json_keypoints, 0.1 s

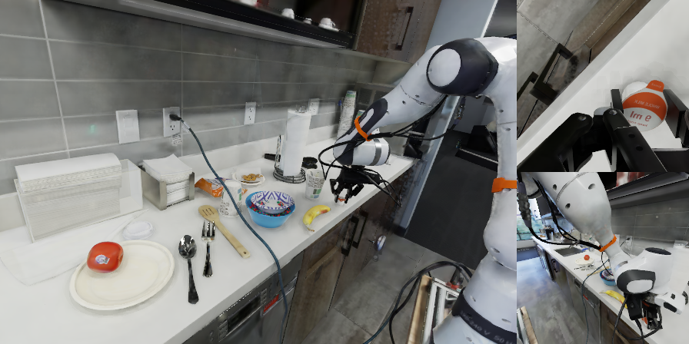R 454 -378 23, 6 -9 -99, 80 60 0, 37. Camera 189 635 535, 52 -75 -40, -79 -60 11
{"arm": {"points": [446.1, -367.2, 142.7, 431.1, -395.2, 23.4, 476.8, -360.6, 23.3]}}

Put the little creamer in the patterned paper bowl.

{"arm": {"points": [441.5, -361.8, 184.4, 440.9, -378.1, 65.1, 456.8, -366.0, 65.1]}}
